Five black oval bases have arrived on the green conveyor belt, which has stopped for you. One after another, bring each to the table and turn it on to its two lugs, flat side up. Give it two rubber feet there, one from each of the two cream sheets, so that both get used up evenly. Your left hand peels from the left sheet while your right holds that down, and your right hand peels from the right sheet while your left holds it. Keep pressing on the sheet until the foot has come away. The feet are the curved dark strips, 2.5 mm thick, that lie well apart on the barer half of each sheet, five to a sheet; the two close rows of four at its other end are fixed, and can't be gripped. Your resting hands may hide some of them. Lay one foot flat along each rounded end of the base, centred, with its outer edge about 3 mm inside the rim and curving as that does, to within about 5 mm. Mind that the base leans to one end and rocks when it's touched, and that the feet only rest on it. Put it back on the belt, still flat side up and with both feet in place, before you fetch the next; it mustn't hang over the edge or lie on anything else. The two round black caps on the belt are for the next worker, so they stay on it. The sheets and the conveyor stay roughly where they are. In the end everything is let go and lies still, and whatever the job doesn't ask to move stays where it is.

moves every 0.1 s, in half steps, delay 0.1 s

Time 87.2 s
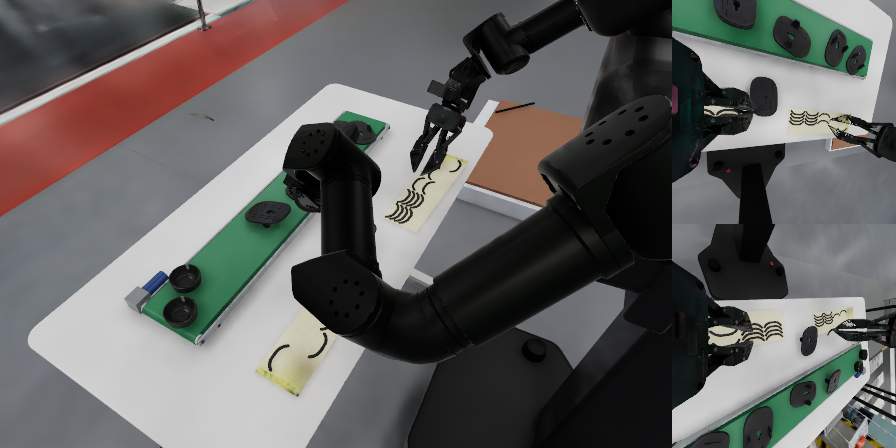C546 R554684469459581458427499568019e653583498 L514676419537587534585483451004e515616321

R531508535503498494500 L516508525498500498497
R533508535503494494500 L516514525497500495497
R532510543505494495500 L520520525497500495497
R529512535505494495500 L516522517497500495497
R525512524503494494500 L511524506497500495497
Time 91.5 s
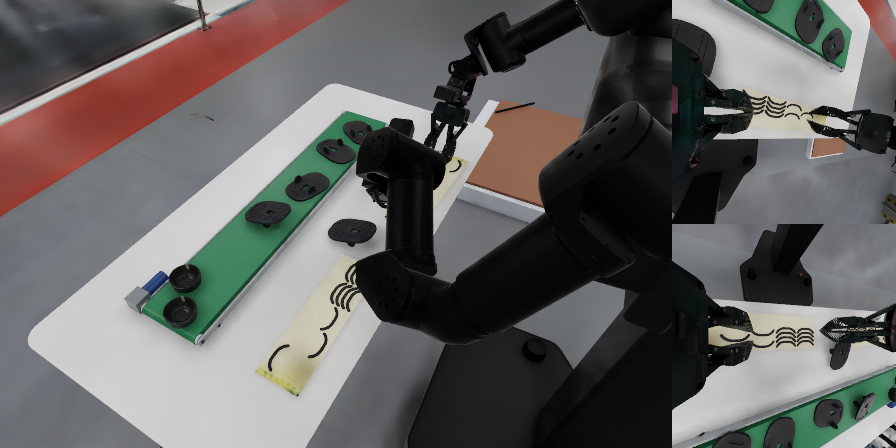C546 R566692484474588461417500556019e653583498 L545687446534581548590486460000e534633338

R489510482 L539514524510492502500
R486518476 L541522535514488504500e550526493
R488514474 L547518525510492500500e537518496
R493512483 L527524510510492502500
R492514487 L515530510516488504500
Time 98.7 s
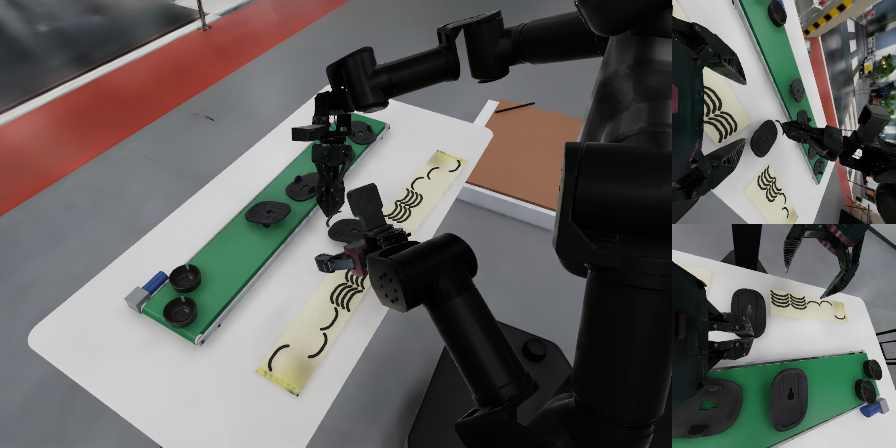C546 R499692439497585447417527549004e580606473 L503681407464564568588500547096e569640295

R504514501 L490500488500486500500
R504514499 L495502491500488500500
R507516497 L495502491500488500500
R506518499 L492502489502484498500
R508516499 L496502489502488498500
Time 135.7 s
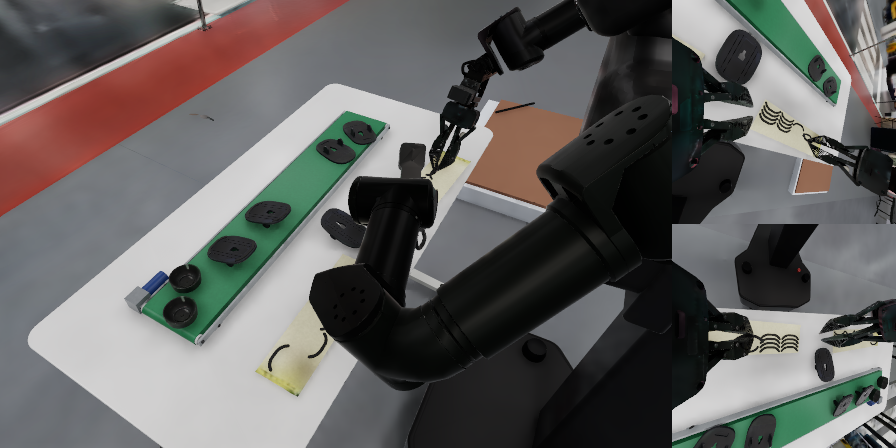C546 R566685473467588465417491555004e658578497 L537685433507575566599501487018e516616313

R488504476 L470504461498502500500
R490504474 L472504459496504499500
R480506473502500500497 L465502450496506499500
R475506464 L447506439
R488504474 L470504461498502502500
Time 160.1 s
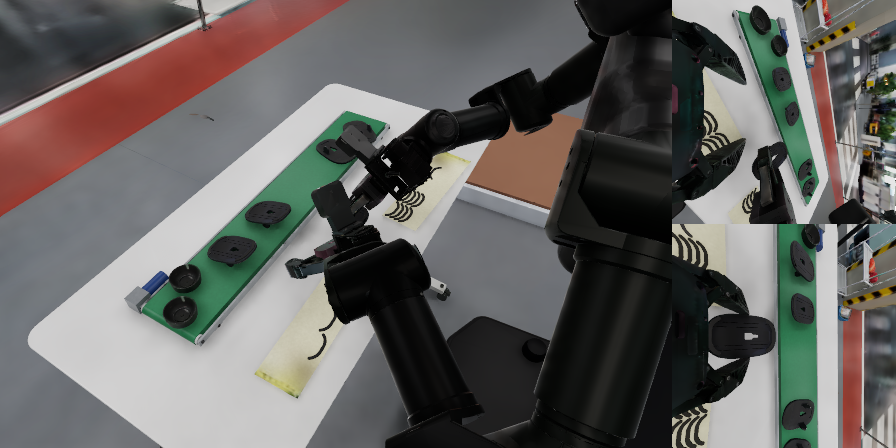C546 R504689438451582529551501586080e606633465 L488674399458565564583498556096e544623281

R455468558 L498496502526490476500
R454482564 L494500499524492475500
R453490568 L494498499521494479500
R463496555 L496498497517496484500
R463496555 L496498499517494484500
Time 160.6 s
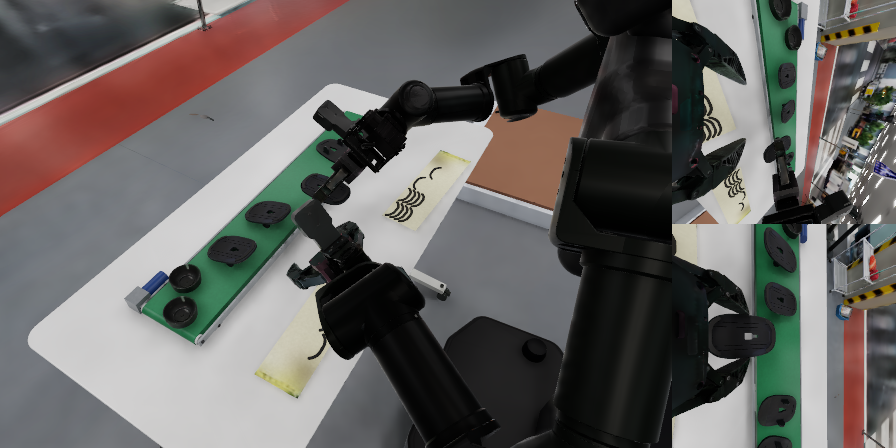C546 R493683452452584527551501586080e599626469 L489672400466557575574468559096e550624279

R459496558 L498498502519494481500
R462492553 L498500500517496484500
R462492549 L494498499519494483500
R460496550 L498496502524494477500
R461502555505500507490 L496498501526492474500
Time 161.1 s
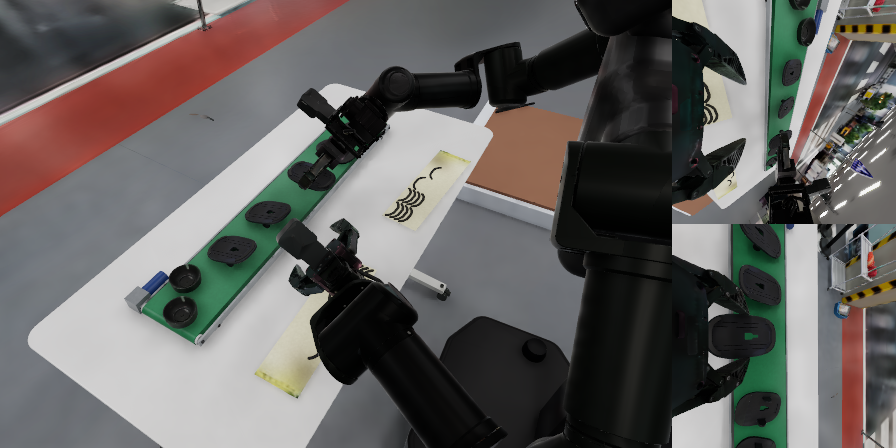C546 R485683463452584527551501586080e593621471 L489671401471550582566449555096e554625279

R466506547508500513490 L494498501526492474500e523518512
R479522531510500516490 L494498499526492476500
R486530524510500514490 L496498499524492477500
R497528508507500507490 L496500499515494484500
R501520504507500509490 L496498499517496484500
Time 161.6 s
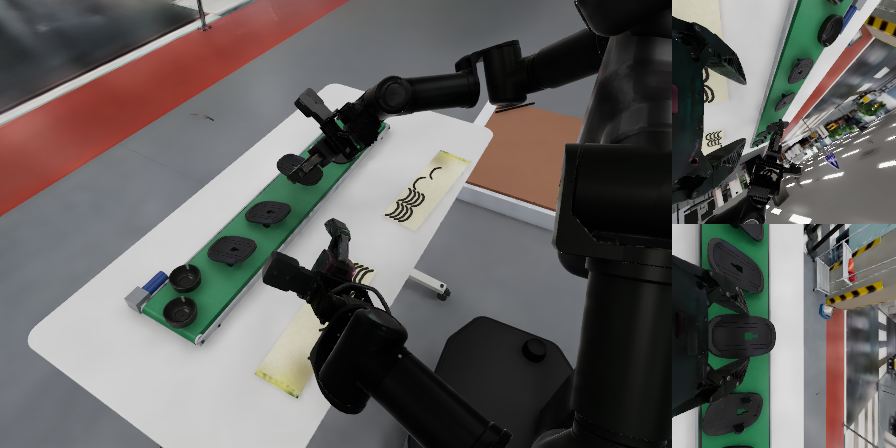C546 R476686473443576532550501586080e593621471 L489670402476536590549424543096e559629281

R498518502508500513490 L498494502524496477500
R504522499506500511490 L496498501524494473500
R503518494505500509490 L493496503526492476500
R500514498503500507490 L493496503526492476500
R501514496501498504490 L495498503526492474500
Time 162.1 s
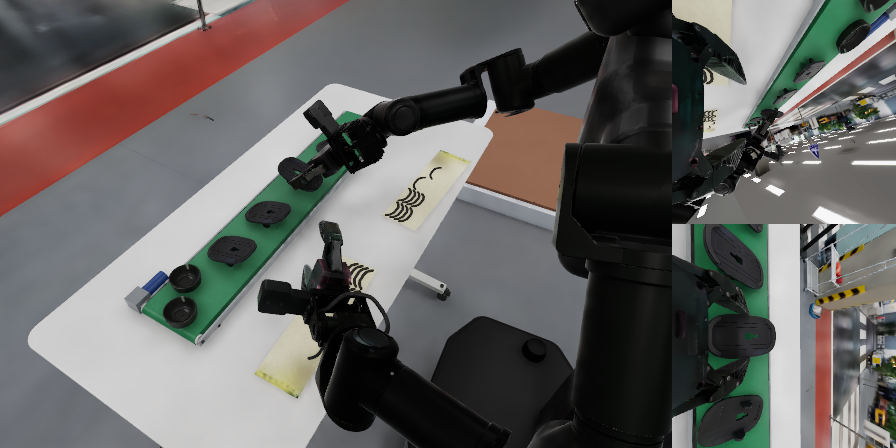C546 R476690474436568537551501586080e597625470 L489668402477520595528408526096e561632285

R500514500 L497496504526494476500
R502514500 L497496504526494476500
R502508500500500500517 L497496504526494474500
R500502498500500500517 L499498504526494474500
R498500500500500500515 L498500502514496486500
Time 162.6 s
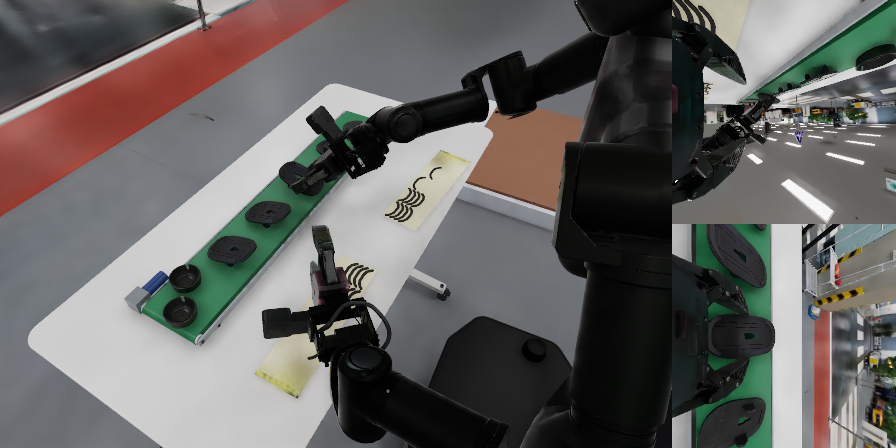C546 R476693474435567537550501586081e598626469 L489667403474504597507400506096e563636289

R498500500500500500507
hold
hold
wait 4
R504470499
R508442499
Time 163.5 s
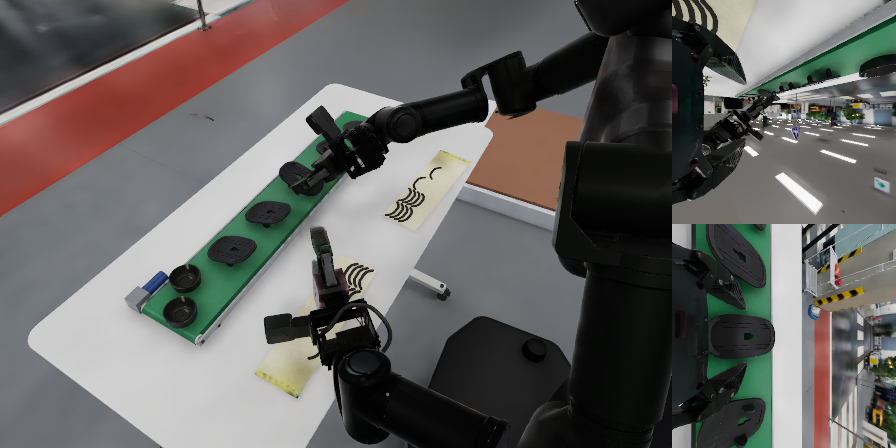C546 R476692474436567537550501586097e598625470 L488667403473499596501400499096e564637291

R519438523500502502500
R533454546500504500500
R542470553500506498500
R543484551498506498500
R544498553498506498500
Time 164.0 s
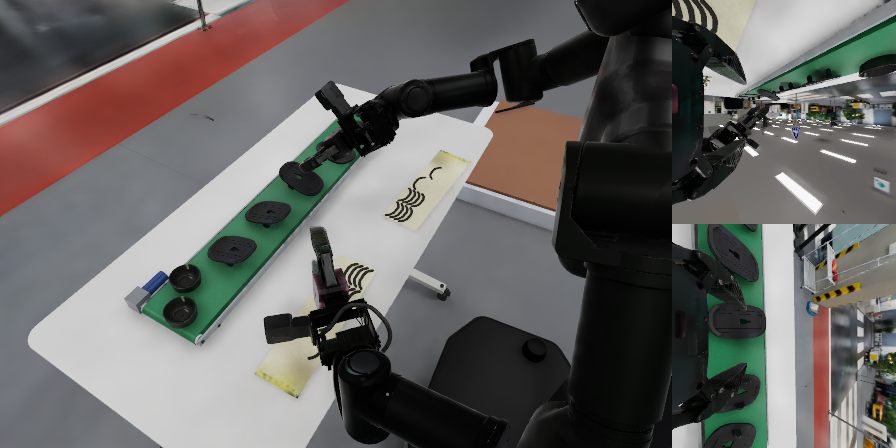C546 R483681482437567538553501585097e605622477 L488667403473499596501400499096e564637291

R546504558498506498500
R544504553498506498500
R546504556498508498500e538500514
R541504549498508498500e533502509
R536506542498510498500
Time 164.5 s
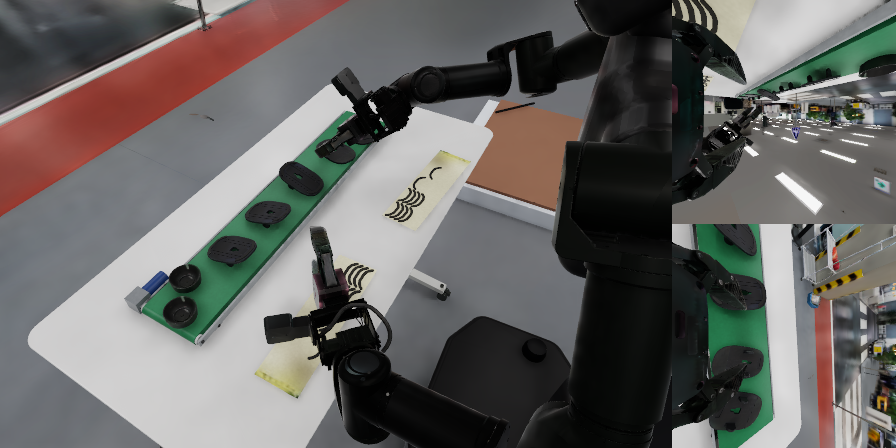C546 R492681494440569541557501582097e613620482 L488667403473499596501400499096e564637291

R527504533496508497500
R524504528496508497500
R519502523499508496500
R517506519499510496500
R514504516498510498500
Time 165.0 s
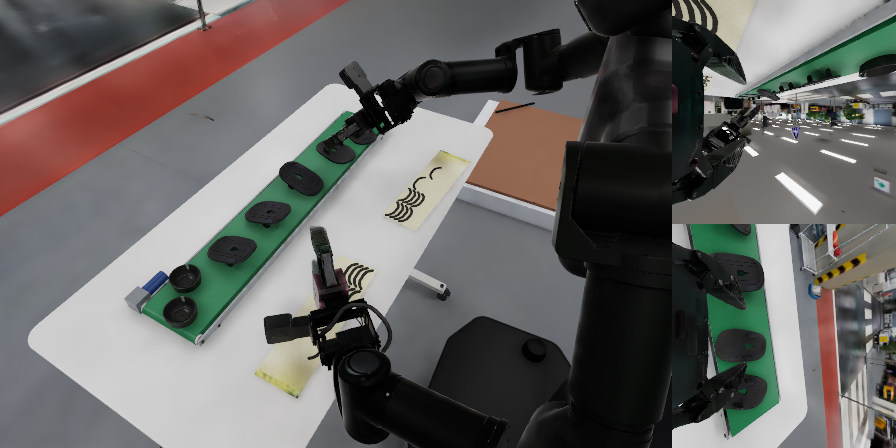C546 R499682503445571544564501577097e617620484 L488667403473499596501400499096e564637291

R512504514498508498500
R509506507
R507508507498504498500
R509508507496506497500
R509506507498506498500
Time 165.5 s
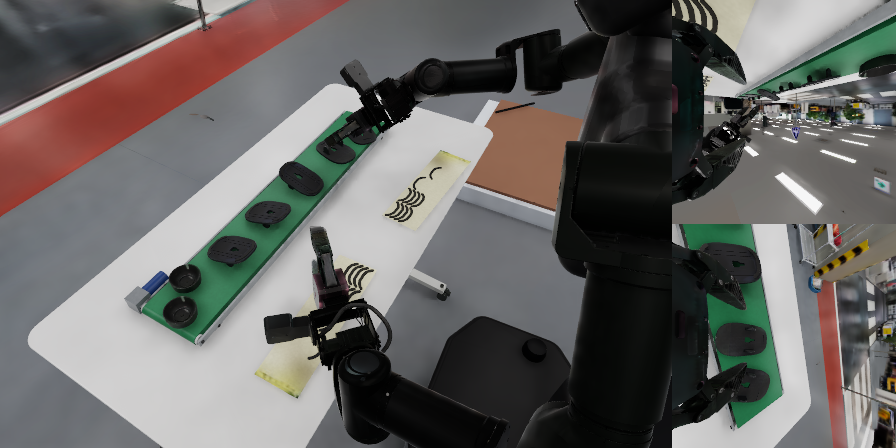C546 R501683506449573546568501574096e617620484 L488667403473499596501400499096e564637291

R505510505498506498500
R504516501498508498500
R504512501498506498500
R504508499
R504504501
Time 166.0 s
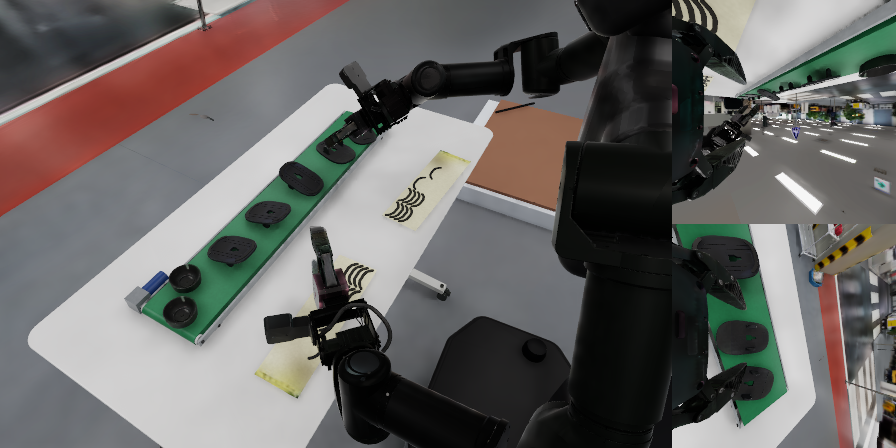C546 R502685507452574548571501570096e616621482 L488667403473499596501400499096e564637291

hold
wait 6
R495510505500500500482
R492518511500500500482
R490516511500500500485
R491510509500502502493
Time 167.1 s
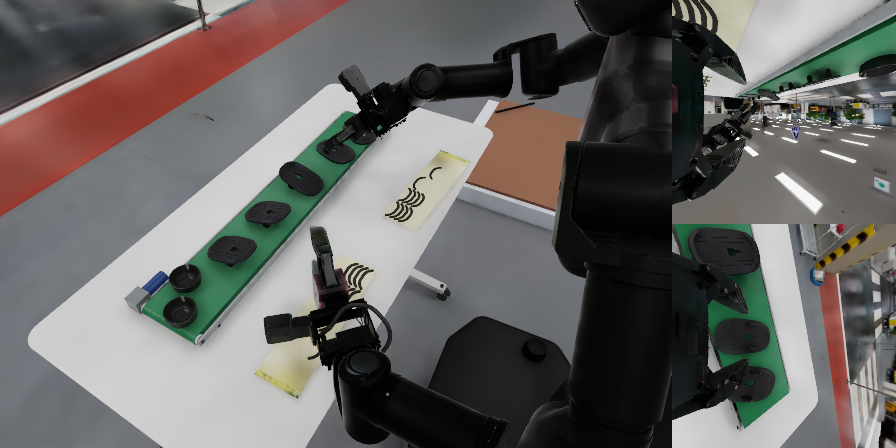C546 R502687508453574547571500570086e615621482 L488667403473499596501400499096e564637291

R489510508
R491512507
R491510507
R491508507
R493502505
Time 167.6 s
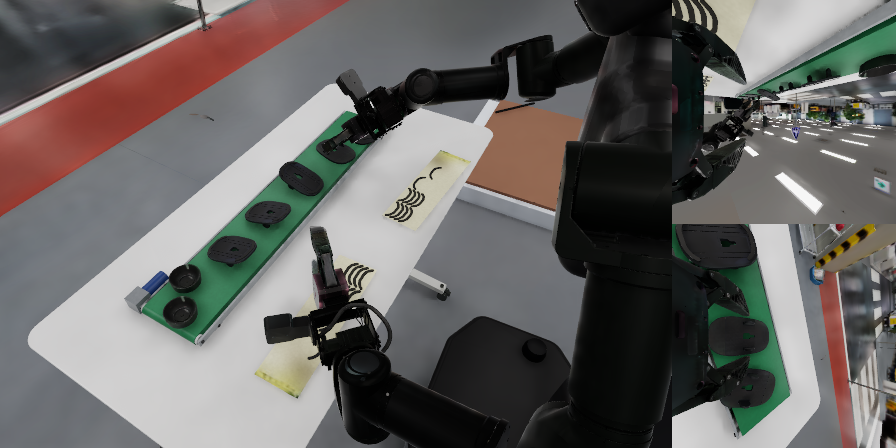C546 R500691510453574548572501569079e613622481 L488667403473499596501400499096e564637291

R493504505
R491506507
R493504503
R496498501502500500470
R496496501502500500470
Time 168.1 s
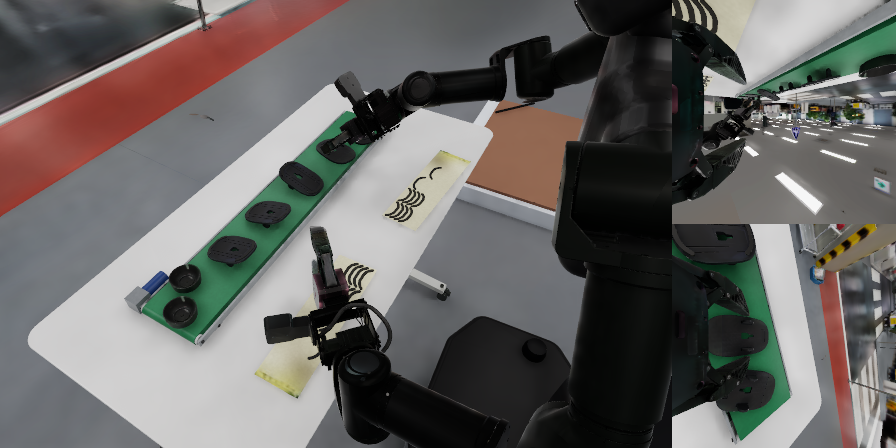C546 R500693511453574548572501569079e612622480 L488667403473499596501400499096e564637291

R496496501500500500475
R496496501500500500489
R496496501500500502489
R498498500500500500488
hold
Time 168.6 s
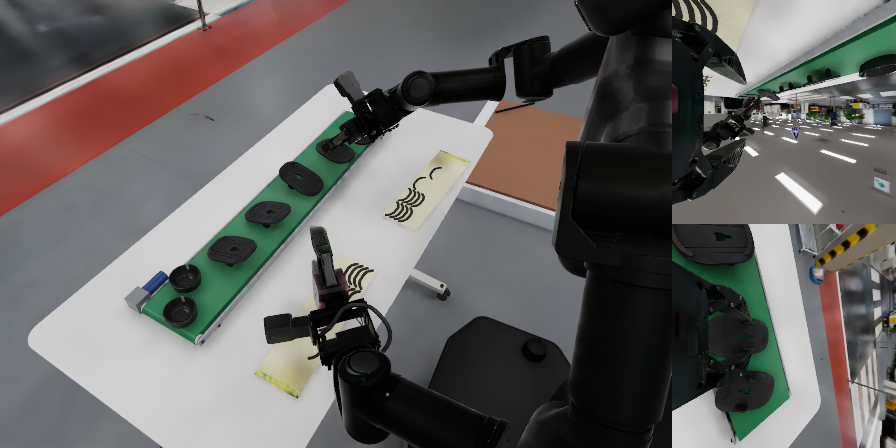C546 R499693511453574548572501569061e611622480 L488667403473499596501400499096e564637291

hold
R498480500 L502500510500502500500
R498464500 L503500521500504500500
R496438497490498511490 L502498525500506500500
R497426493481496517490 L504498525
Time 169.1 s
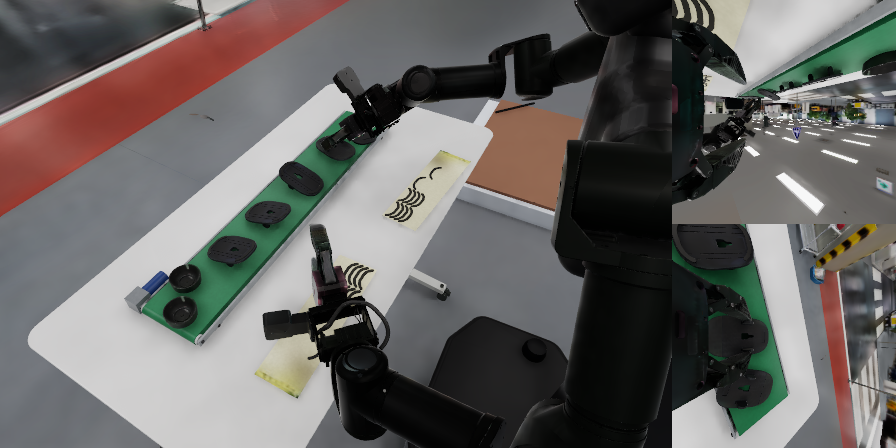C546 R499688510453575546572503570061e612621481 L488667405474499597501400499096e563637292

R502442500486496514490 L503500519500504498500
R500458476486496512490 L505502517
R500464447482496513490 L502500516500504500500
R498460437481496515490 L503498519
R500474435482496513490 L503498519500504500500
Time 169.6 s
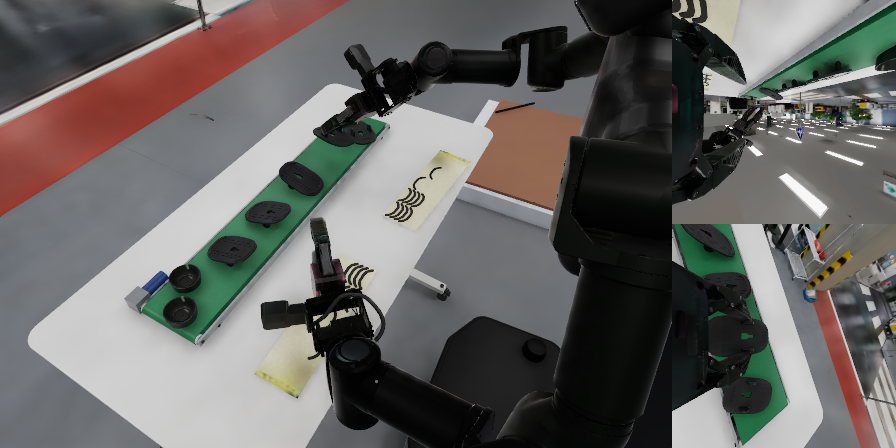C546 R498675503441574533568523570061e620619485 L489667409477499597501400499096e560638295

R499488429482496513490 L505500519
R499496425482496513490e526528478 L505500519500504500500
R502500450487498508490e517522482 L504500513
R500500449487498508490 L504500513500504500500
R498494437484498512490 L505500517
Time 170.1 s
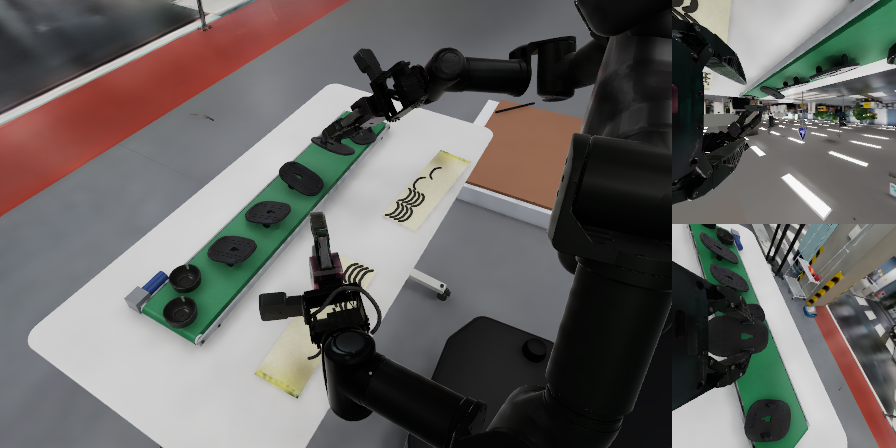C546 R497672488433572521563538568061e625623482 L489666413479499598501400499096e558638297

R498496419482496513490 L505498519500504498500
R502500448487498508490 L504500513
R502498450487498508490 L502500512500504500500
R497494439484496514490 L506500515
R498496421482494513490 L505498519500504500500
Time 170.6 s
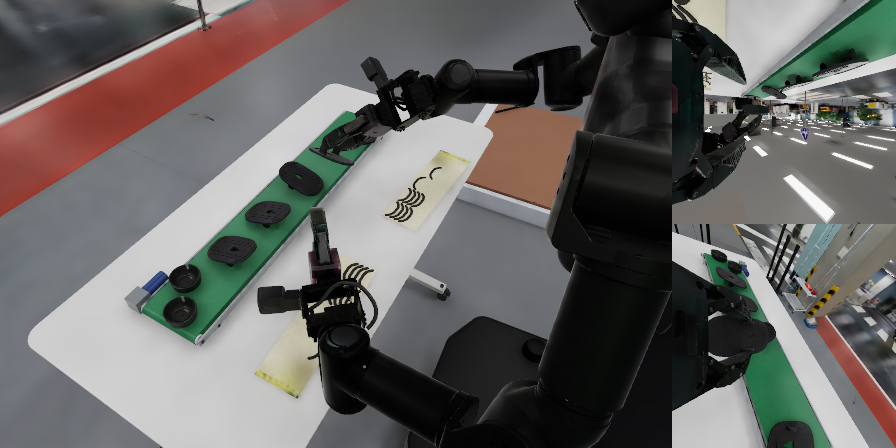C546 R496670472425566510556554562061e629627478 L489666416482500598501400500096e556639299

R502502450489498508490 L506500513
R500496447484498512490 L506500515500504500500
R500496435477496517490 L507500521500506498500
R500500445482496511490 L505498519
R503502454480496511490 L505498519500504500500
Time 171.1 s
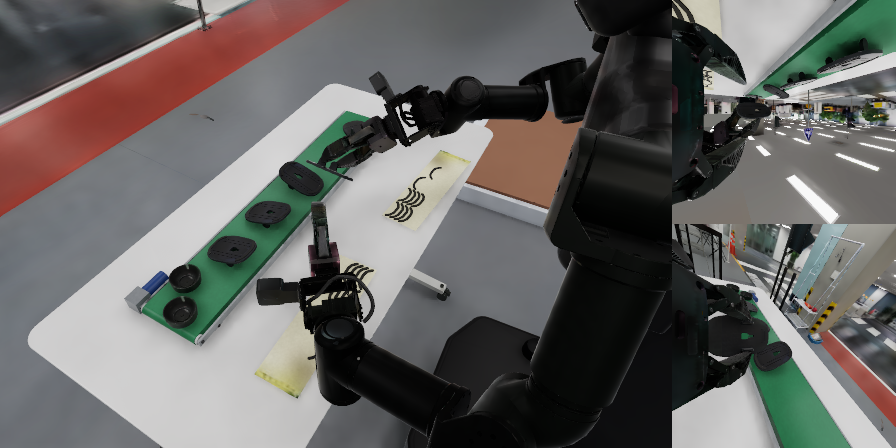C546 R495668458418557499547569555061e633631473 L490666419485500599500400500096e554639301

R498494449473496518490 L509500524
R501500452471496520490 L512500528500506500500
R502504460471494520490 L512500526500506500500
R505506470471496520490 L509498522500506500500
R504506476473496518490e516514472 L511498520500506500500
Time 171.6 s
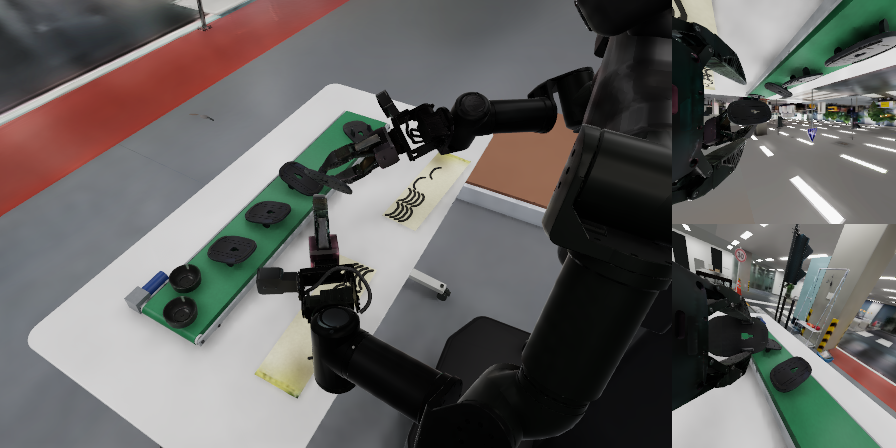C546 R495666445410538482530588538061e638634468 L491666425489500599501400500096e551639305

R503506480471496518490 L509500520500506500500
R500504486471496520490 L511500518500508498500
R502506488473496518490 L510500516502506498500
R502506486475496516490 L510498516502504500500
R502506490482496511490 L510500514
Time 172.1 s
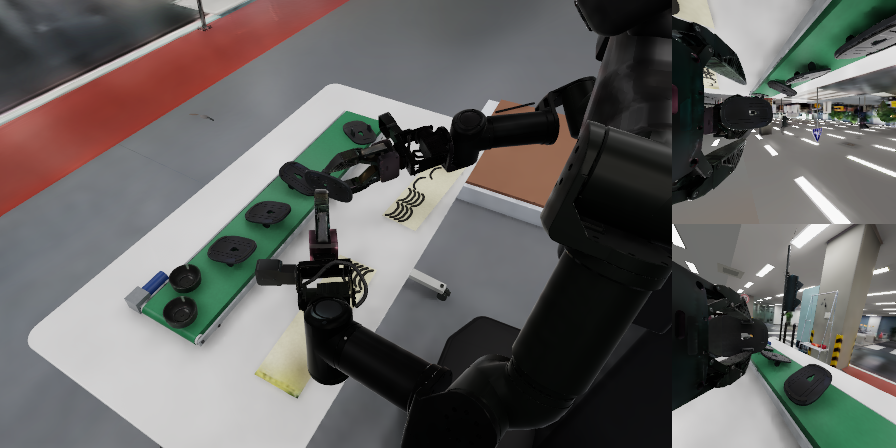C546 R494665440406515471511598515061e640637463 L493666429494499600500400499096e548639308

R502506488482496511490 L508498513500504500500
R500500488477496515490 L508500513500506500500
R500504490482496511490 L508500511
R498504498493500503490 L507500507
L506500503
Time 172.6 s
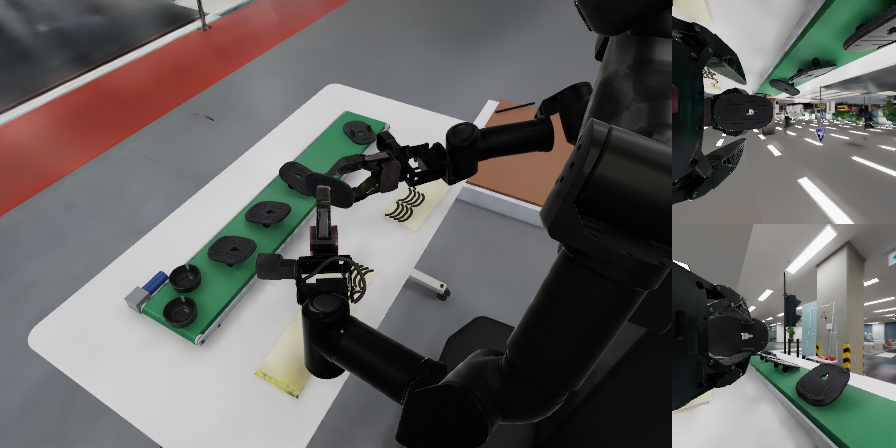C546 R495666438406500466500600500061e637639461 L494666431497499600501400499096e547639310

L504500503
L504500503
hold
hold
hold
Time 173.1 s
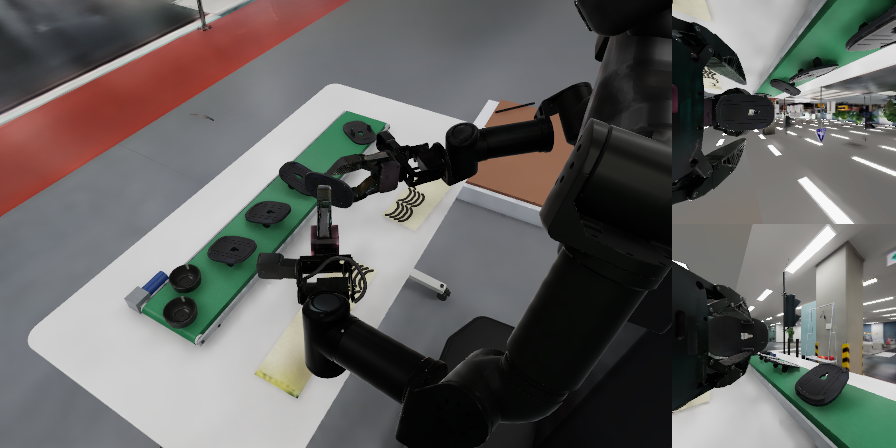C546 R495666438406500467500600499061e637639461 L495666432497499600501400499096e547639310

hold
L502498512
L503498523
L502498525
L501500520
L501500518
L502500516498502500500
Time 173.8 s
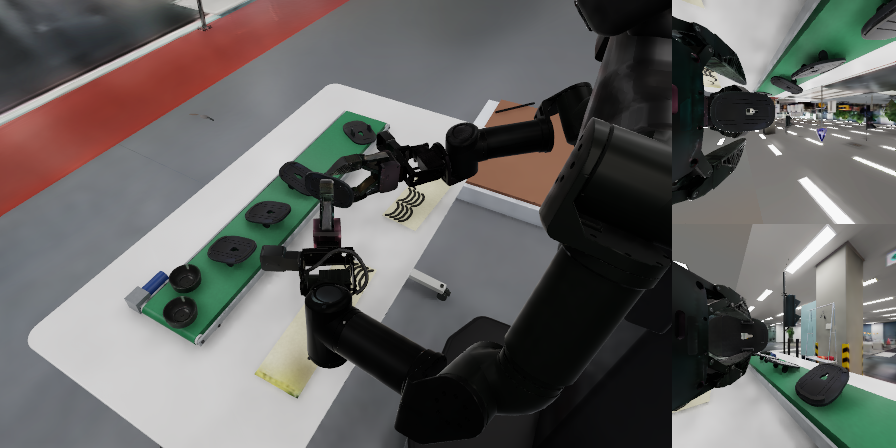C546 R495666438406500467500600499061e637639461 L496665436497499600500400499096e547640313

L502500514
L504500513
L503502509
L501502508
L502500510
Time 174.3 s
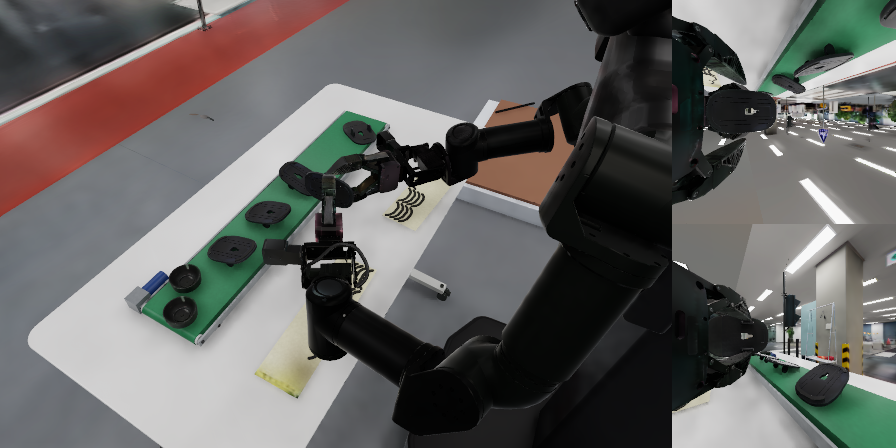C546 R495666438406500467500600499061e637639461 L497665439499499600500400499096e547640315

L502500510
L501500504500498500471
L498500502500498500471
L498502500500500500475
L498500500500500500487
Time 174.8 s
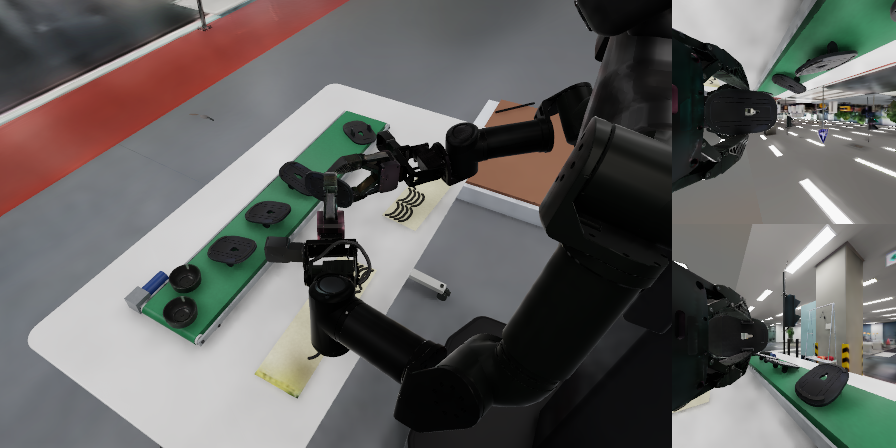C546 R495666438406500467500600499061e637639461 L498665441498500600500400500080e547641316

L498500500500500500488
L498500500500498500488
L498500500500498500488
hold
R500502498500498500516
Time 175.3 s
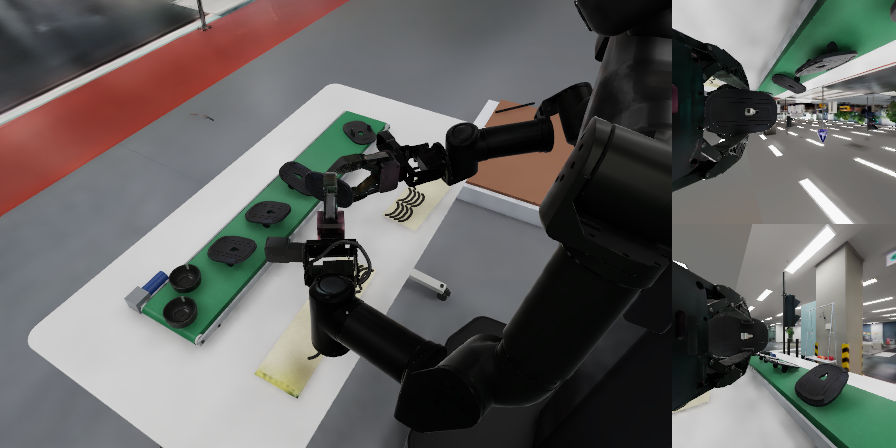C546 R495666438406500467500600499061e637639461 L498665441498499600500400499080e547641316

R502502498500498500516
R502502500500500500514
R502502502500500500507
R514502516512490502500
R528502531526482504500
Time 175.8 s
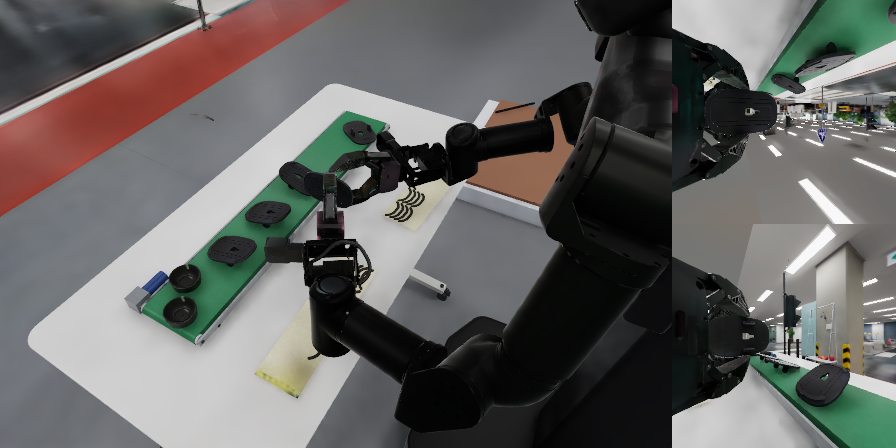C546 R495666438406499465499600500076e637638462 L497666441497500600500400500080e548641316

R537502550532480503500 L502508498489500508490
R542500557528480502500 L507516497477498519490
R531500547520486503500 L505510495483496516490
R531502547520488503500 L509514495483496516490
R543504547524484502500 L509528493475496520490
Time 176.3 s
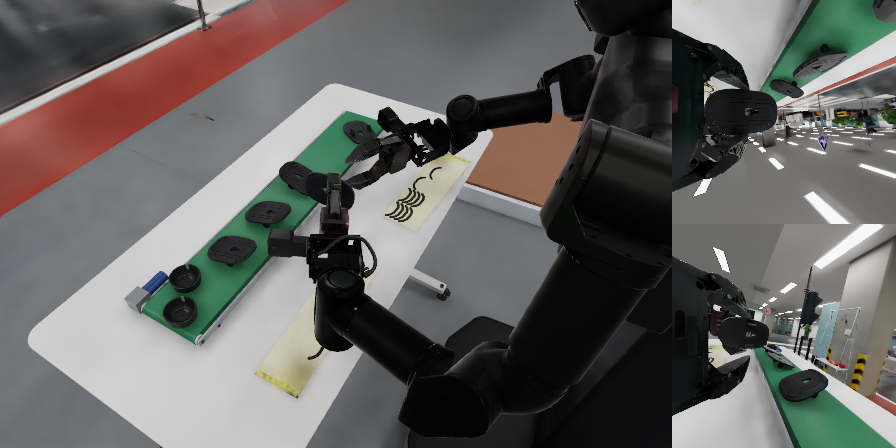C546 R505666447413506451494598521076e638629475 L498668441495511599510401512080e550641313

R533502546520488501500 L511516496481498515490
R534502542520486503500 L513516496482498513490
R546508543524482504500 L511526494477498519490
R536506544520490501500 L513518496483498516490
R539506538518488501460 L513518496481498515490
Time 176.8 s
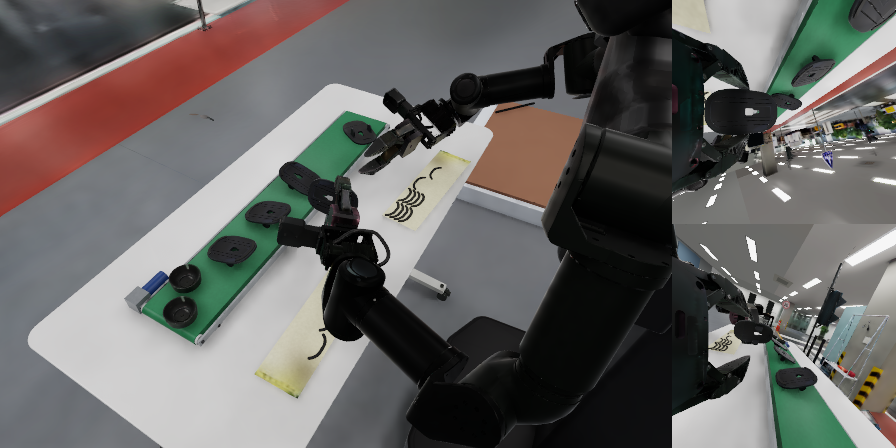C546 R515668457420514441488592538076e640621483 L500674440488529595524408531080e554642310

R551510536524482504460 L513528494475498518490
R537508538520488501460 L510516498482498513490
R537508534518488501469 L510518498482498513490
R551510536524482504480 L511526496477496521490
R539508536520488503489 L514516500483498516490
